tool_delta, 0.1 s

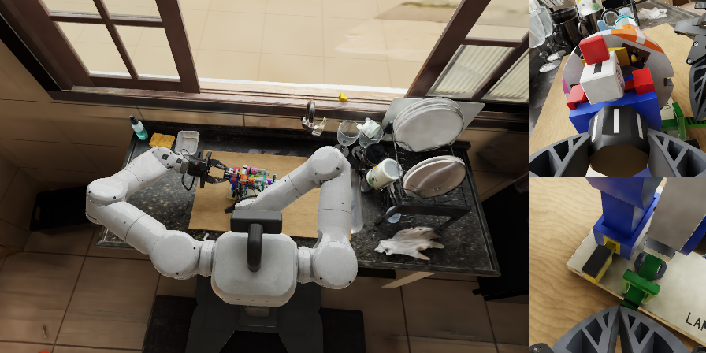R -86 1158 488, -19 81 55, 95 0 32, 0. L -144 1092 585, 93 37 -6, -17 27 -95, 41. Camera 1209, 1 88 47, 100 -1 0

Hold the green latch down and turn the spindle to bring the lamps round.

R500500500 L500500501503500508459
